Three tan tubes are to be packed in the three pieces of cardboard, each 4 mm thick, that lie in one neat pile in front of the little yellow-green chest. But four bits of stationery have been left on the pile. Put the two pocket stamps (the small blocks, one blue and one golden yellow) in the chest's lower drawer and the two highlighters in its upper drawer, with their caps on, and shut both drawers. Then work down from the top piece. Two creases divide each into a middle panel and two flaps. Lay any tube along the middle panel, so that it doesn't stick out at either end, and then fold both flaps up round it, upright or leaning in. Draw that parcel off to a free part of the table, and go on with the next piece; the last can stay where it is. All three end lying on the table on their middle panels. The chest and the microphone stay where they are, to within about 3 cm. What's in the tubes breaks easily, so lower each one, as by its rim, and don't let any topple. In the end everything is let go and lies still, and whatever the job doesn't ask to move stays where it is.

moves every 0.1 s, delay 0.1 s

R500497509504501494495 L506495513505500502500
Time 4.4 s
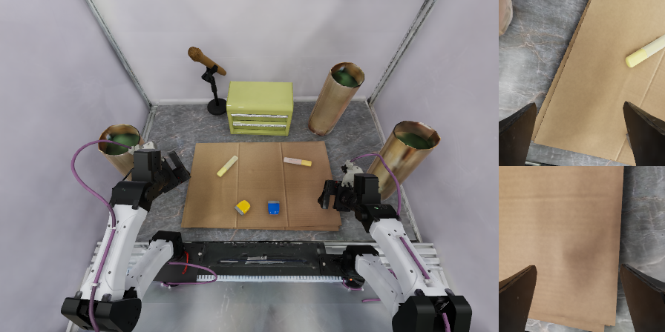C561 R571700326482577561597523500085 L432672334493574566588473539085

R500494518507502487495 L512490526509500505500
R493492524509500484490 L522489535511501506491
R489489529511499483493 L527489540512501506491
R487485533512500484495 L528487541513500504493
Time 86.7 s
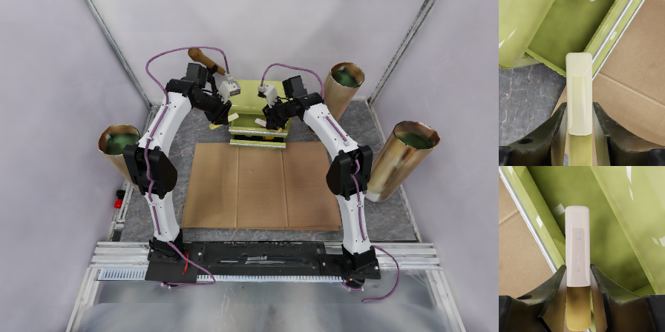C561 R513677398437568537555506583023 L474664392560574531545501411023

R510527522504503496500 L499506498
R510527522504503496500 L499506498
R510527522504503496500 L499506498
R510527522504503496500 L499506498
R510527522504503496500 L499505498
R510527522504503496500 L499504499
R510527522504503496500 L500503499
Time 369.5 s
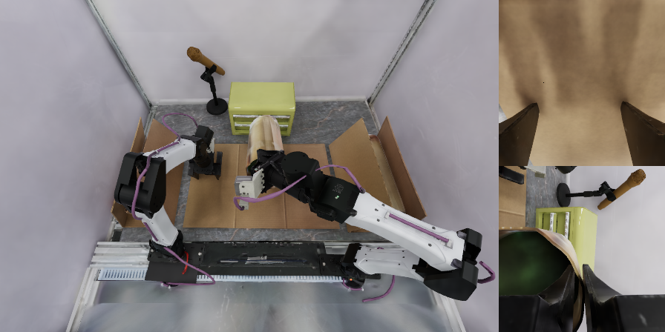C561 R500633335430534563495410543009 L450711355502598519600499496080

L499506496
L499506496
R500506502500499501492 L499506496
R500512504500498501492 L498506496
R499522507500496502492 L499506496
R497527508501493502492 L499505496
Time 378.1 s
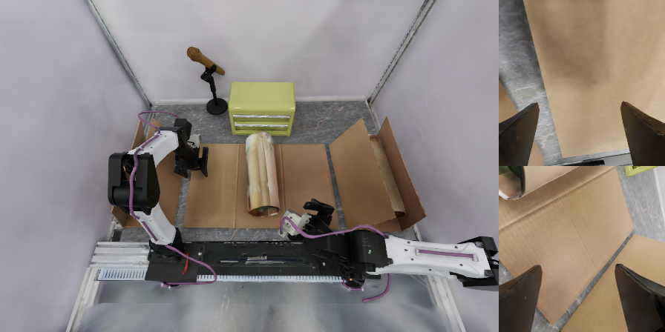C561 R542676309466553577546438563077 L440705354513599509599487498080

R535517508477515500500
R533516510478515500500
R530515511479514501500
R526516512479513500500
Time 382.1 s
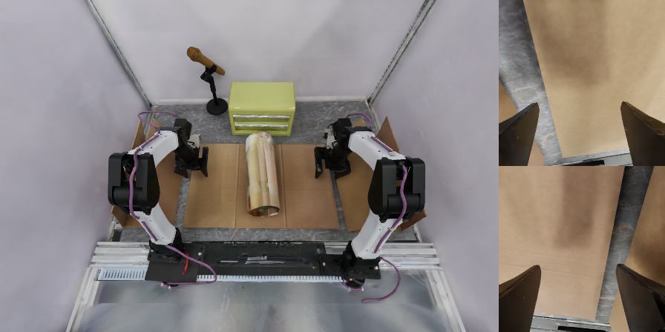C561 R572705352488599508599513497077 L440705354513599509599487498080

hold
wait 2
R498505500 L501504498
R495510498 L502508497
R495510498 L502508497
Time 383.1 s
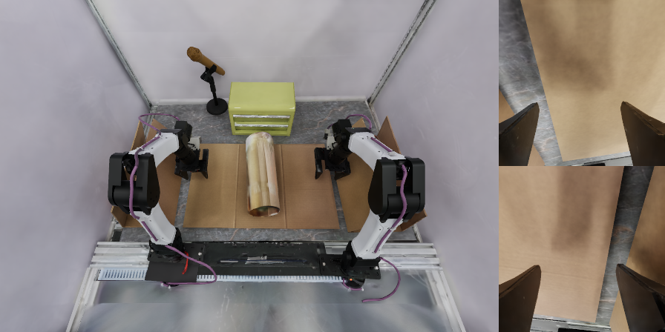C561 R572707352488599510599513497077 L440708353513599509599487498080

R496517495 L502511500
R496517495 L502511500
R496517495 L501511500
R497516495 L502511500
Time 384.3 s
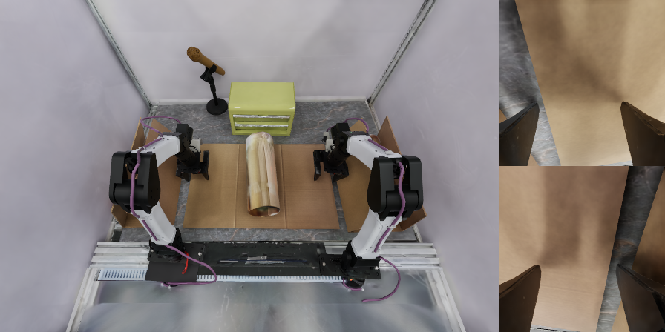C561 R572712352488599510599513496077 L440711353513599510599487499080

R497506496 L501504499
R497506496 L501504499
R497506496 L501504499
R497506496 L501504499
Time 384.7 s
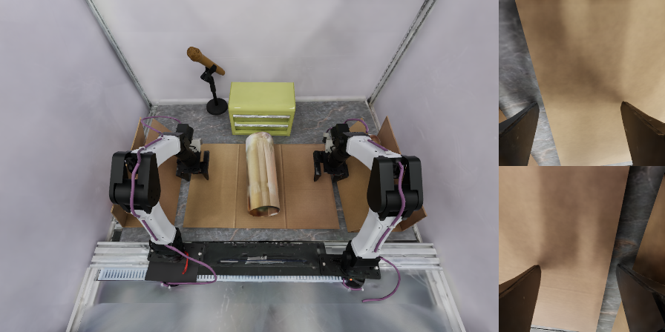C561 R572712352488599510599513496077 L440711353512599510599488499080

R497506496 L501504499
R497506496 L501504499
R497506496 L501504498
R497506496 L501504499
R497506496 L501504499
R497506496 L501504498
R499501496 L500500498
R500495496 L500496498
R494495496 L505496498
R486496497 L511496498
R483497497 L514497498
R481498498 L516498498
R488498498 L511498499
R490498499 L510498500499499497500
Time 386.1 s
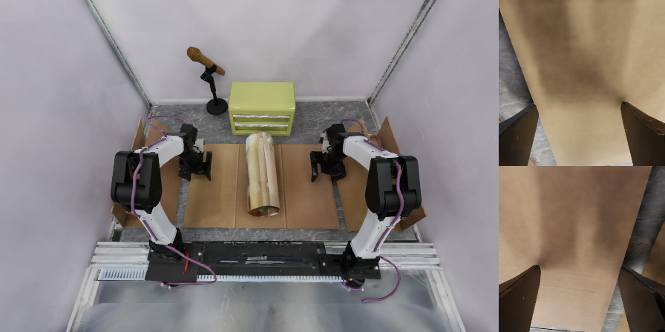C561 R570712351489599509599511497078 L442711353509599509600491498080

R490497498 L510496500499499496500
R490495498 L510495499499500496500
R490489498 L509489499499500496500
R490484498 L509483499499500496500
R489475498 L510474500499500495500
R488466499 L512465500499500495500
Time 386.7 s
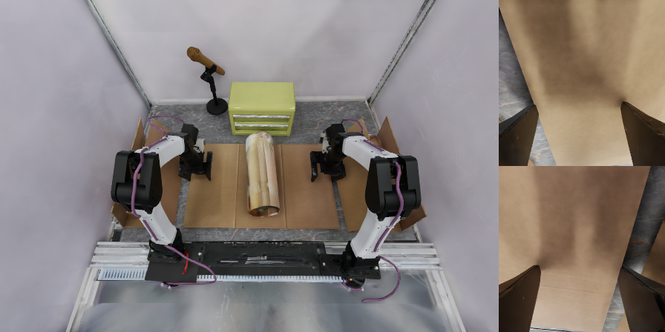C561 R570711351490599509599511496078 L442711353508599509600492498080

R486460499501499504500 L514458500499500493500
R484456498502499505500 L515454499500500492500
R482454498502499507500 L518451499501500491500
R480453498502499508500 L520448499502500489500
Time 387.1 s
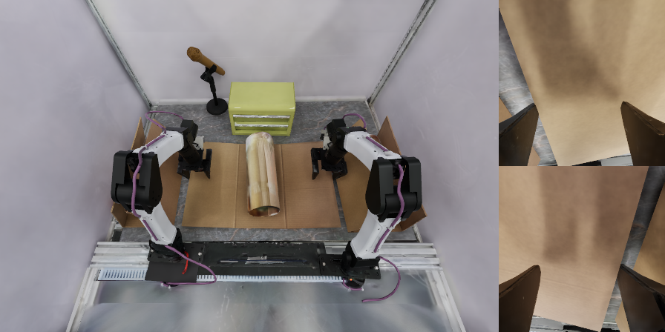C561 R569704351490599508599511496078 L442705353508599506600492499080

R485461497501499508500 L515454499502500490500
R490469497502499507500 L510462499503500490500
R495476497502499506500 L506469500503500491500
R498479497502499505500 L503472500503500491500
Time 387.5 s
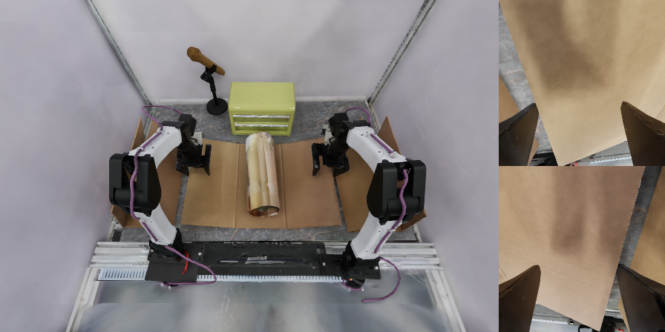C561 R568698351487599508599513496078 L443699353510599506599490499080

R500479498502499505500 L502472500503501492500
R502479498502498505500 L499472500503501492500
R504478499503498504500 L497472501503501494500
R504480501504498503500 L498473502504501495500
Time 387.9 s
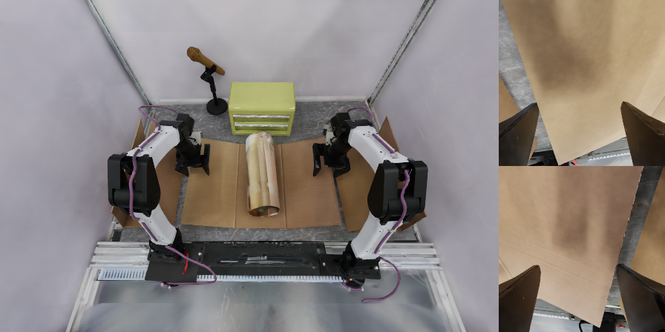C561 R569697350485599505599516495078 L443698352514599504599486500080

R503481503505498502500 L498474503505501496500
R501481503505498502500 L499476504505502496500
R500482504505498501500 L499476504505502496500
R501482504505499501500 L499476504505501496500
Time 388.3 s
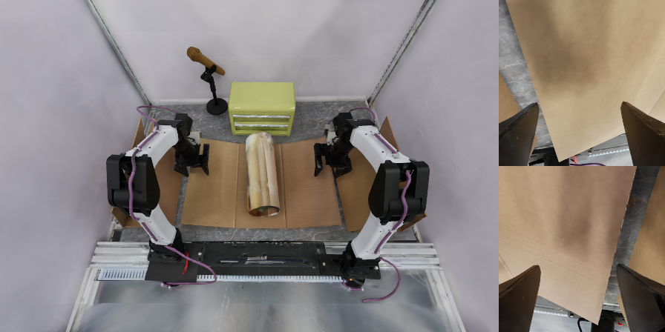C561 R569697350484599505599516495078 L442698352515599504599485500080

R501482504505499501500 L499476505505501497500
R501484504505499501500 L500479505505501497500
R500490502503499501500 L500487502503501498500
R500497500 L501496499
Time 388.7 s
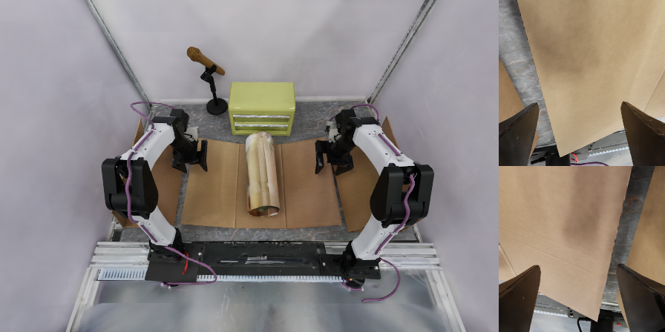C561 R569692351483598510598518497078 L442691354517598509598483498080

R500502499 L500502498
R500503499 L500503499
R500503500 L500503501
R500503500 L500503501
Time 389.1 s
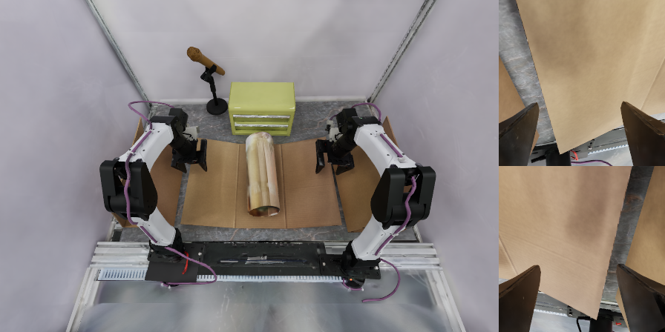C561 R569692351482598510598518498078 L442691353518598508598482498080

R500503500 L500503501
R500503500 L500503501
R500503500 L500503501
R500503500 L500503501
R500503500 L500503501
R500503500 L500502501
R500503500
R500503500
R500502500
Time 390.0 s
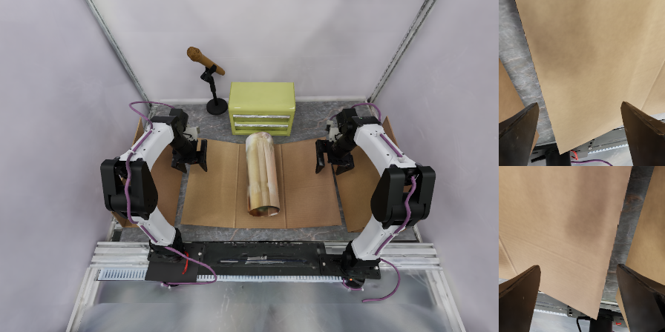C561 R569692351482598509598518498078 L442692353518598508598482498080

hold
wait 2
R500513500 L498515500
R501525500 L497530500
R501536499 L496544499
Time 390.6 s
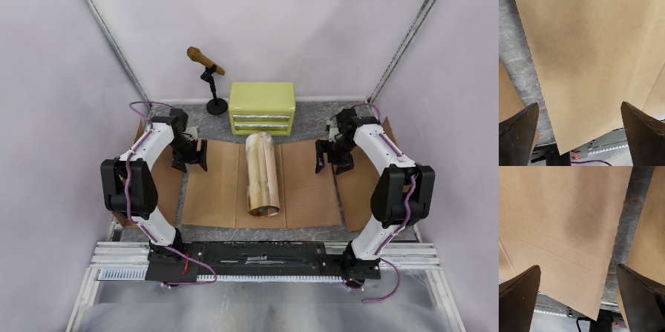C561 R569694351482598510598518498078 L442693353518598509598482498080

R501533499 L495542497
R498520502 L499527501
R495508504 L503512504503501500500
R491494502 L508496502503501500500
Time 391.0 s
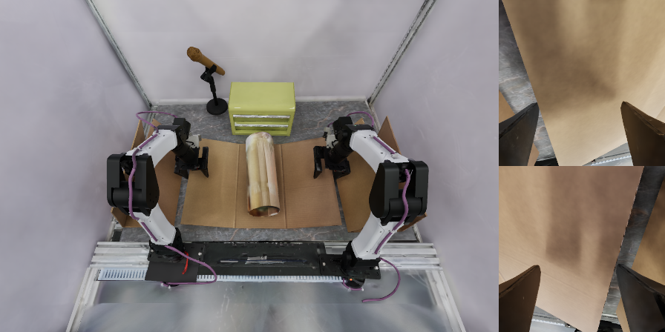C561 R569701351482598509598518497078 L442703353518598507598482499080

R487485499 L512487498
R479471498502501501500 L519471495501500500500
R471456499503500501500 L526456496503500499500
R466446500505500502500 L531445496505499498500
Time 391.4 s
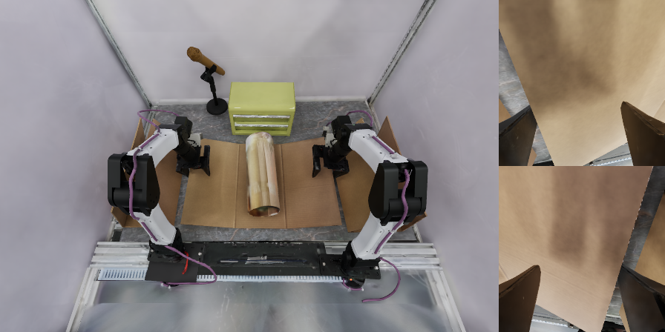C561 R567699351483598508599517497078 L444699353516598507599484498080

R459440499506501504500 L537441495505499496500
R453440499508501507500 L543442494506498493495
R449443499509502509500 L546446493506498491495
R445448499509502512489 L548451492506498489488
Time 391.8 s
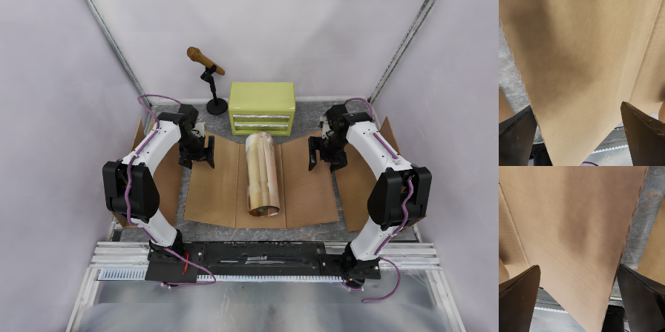C561 R559684352483598514598517497078 L453683354518597514598483498077

R444450498509502514488 L549452490506497487491
R446455496509503515479 L550457490506497485482
R449458495509503515486 L549461489506497485487
R458465496508503513491 L540469490505497487491
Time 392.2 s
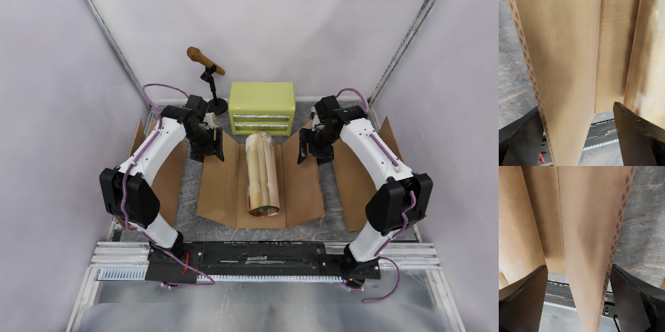C561 R545674351474594520596527497055 L466673353527594520596473497057

R456469500509503513485 L543473494506496486485
R453473503510504514486 L546476497507496485485
R456476503510503513490 L544479499508497485489
R453480503511503514489 L547484499508497485488
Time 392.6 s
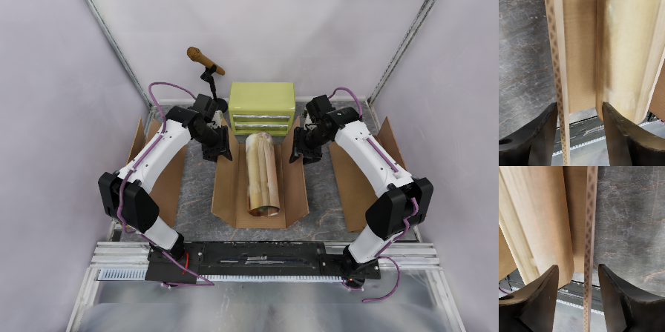C561 R533670351466591525593536496041 L477669351534591524594465499042

R453487503510503513490 L549490499507497485489
R462491502508503511493 L540494499506497488492
R464493502507502509500 L537497499505498490500
R468494503506502507500 L532499500504498492500
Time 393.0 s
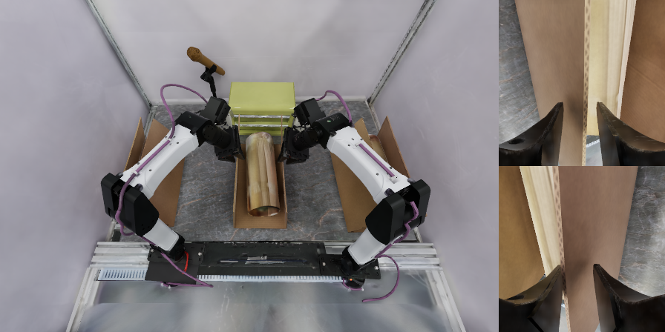C561 R523670351460586530590544496031 L489668351542586529590457499032

R471495502506502506500 L529500501504498493500
R473496502506501505500 L526502501504498495500
R482498503505502503500 L517503502503498496500
R489498503504502502500 L511504503503498498500
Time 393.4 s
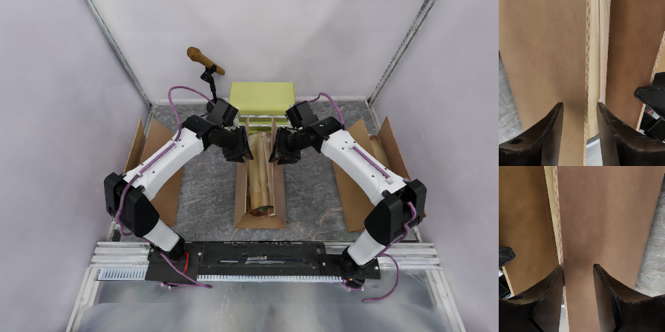C561 R516669351455584532588548497031 L495667351546583531588452499032

R493493503503501501500 L506500503
R494490502503501501500 L505495502
R505476501503500500500 L495481502
R515462500503500500500 L485468502
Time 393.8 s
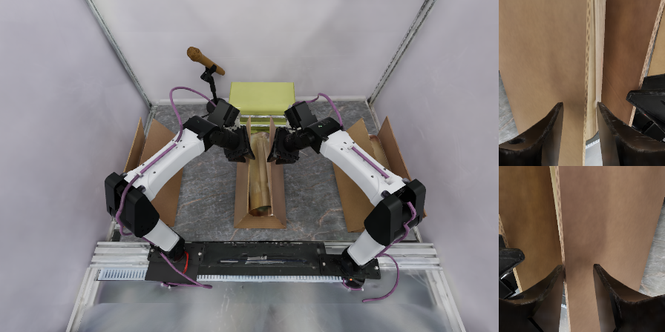C561 R516667351455583533587549496031 L496665351546583531587451500032

R527459497503500500508 L472463500502500500508
R538465493503500500508 L461468496502500500508
R543474486501499499506 L455476490501501501506
R543474482502498499515 L456477485501503500514
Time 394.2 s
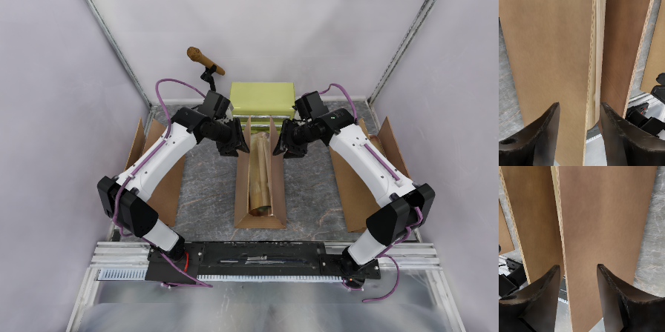C561 R525660353457583535587548494038 L486659352544583533588452503039

R537475481503497500514 L461478484502505499514
R532478482503496500510 L467482486502505499510
R526482484502496500500 L473485487502505499500
R519486486502496500500 L481487488502505499500
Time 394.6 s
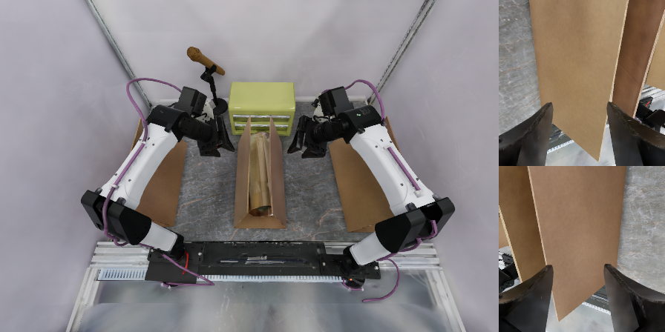C561 R537655350457583535587548493052 L475654350544583533588452503052

R515488488502496500508 L486487490502505499508
R512486489503496501508 L488487491503505499508
R511485490504497501506 L489487493504504499506
R510485490504497501500 L490487493504503498500
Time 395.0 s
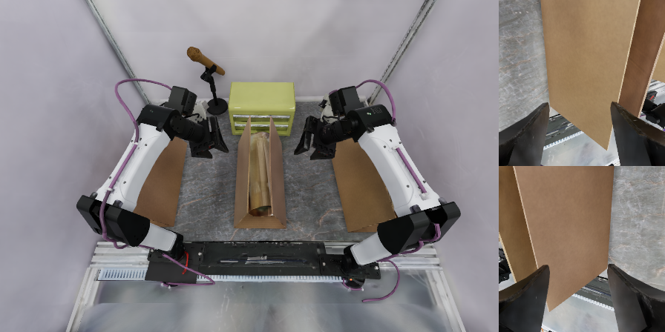C561 R541655348457584533588548494060 L470654348544584531588453503060

R508485491504497501500 L491487494504503498500
R508486491504497501500 L492487494504503498500
R508486492504497501500 L492488494503503499500
R506486493504498501500 L494488495504503499500
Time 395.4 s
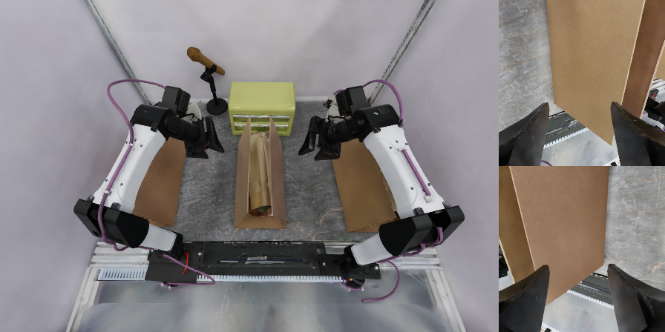C561 R544654347457584533588548494060 L467653348544584531588453502060

R503487494504498501500 L497488495504503498500
R500487494504498501500 L499489496504503498500
R500487495504498501500 L500490496504503498500
R500487496504498501500 L500490496504502498500
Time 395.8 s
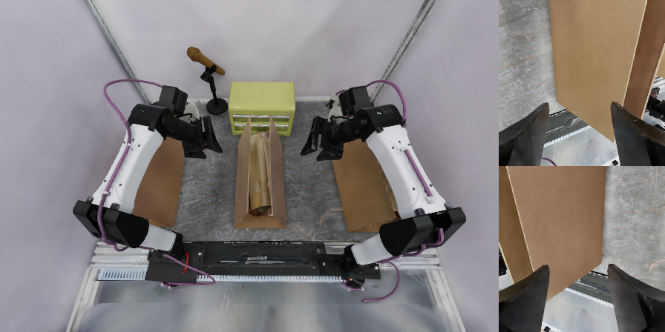C561 R545654347456584533588548494060 L466652347544584531588453502060

R500487496504498501500 L500490497504502498500
R499488497505498501500 L501491497503502498500
R500491498504499501500 L501494499
R500496499 L501498500
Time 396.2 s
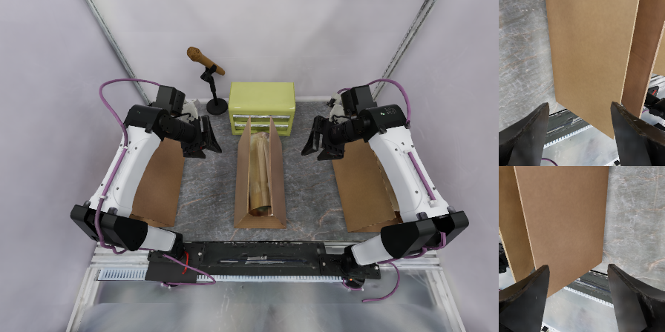C561 R545650345455582535587549497060 L466650346547582533587451499060

hold
R499503503
R500503503
R500503503
R500503503
R499503503
R499503502
R499503502
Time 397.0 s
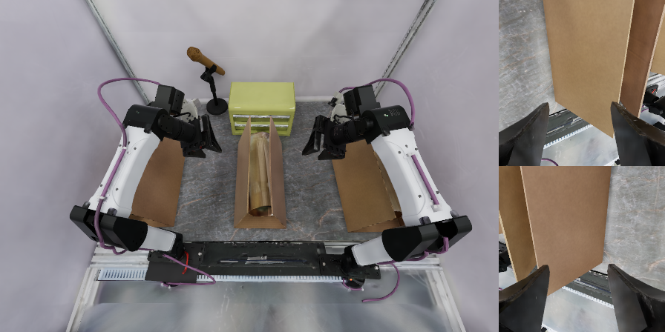C561 R545650345455582535587549498060 L466649346547582533587451498060

R499502502
hold
hold
hold
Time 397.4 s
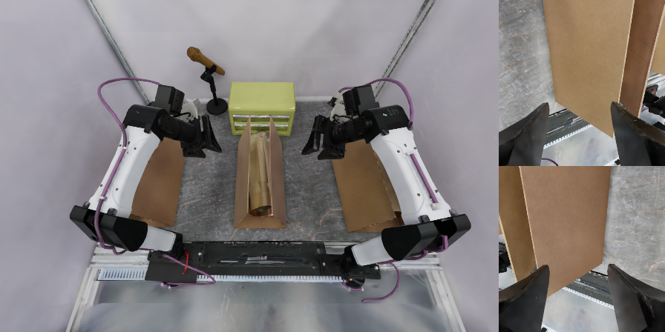C561 R545650346455582536587549498060 L466649346547582533587451498060

hold
hold
hold
hold
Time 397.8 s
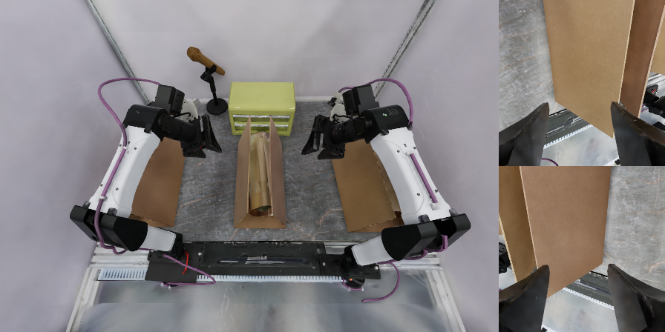C561 R545650346455582536587549498060 L466649346547582533587451498060

hold
hold
hold
hold
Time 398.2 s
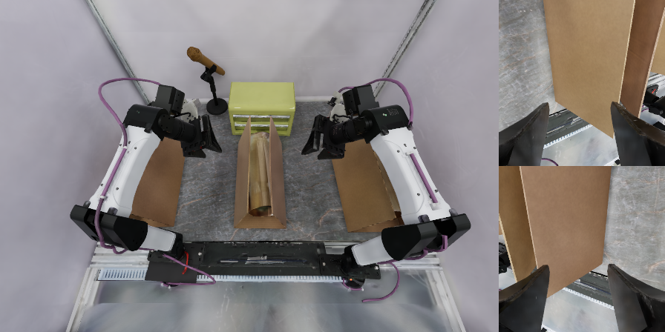C561 R545650346455582536587549498060 L466650346547582533587451498060

hold
hold
hold
hold
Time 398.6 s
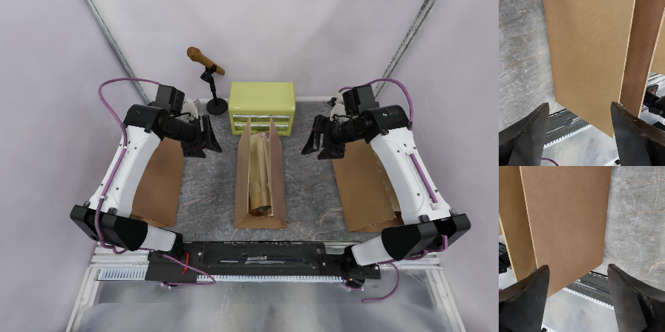C561 R545650346455582536587549498060 L466650346547582533587451498060

done
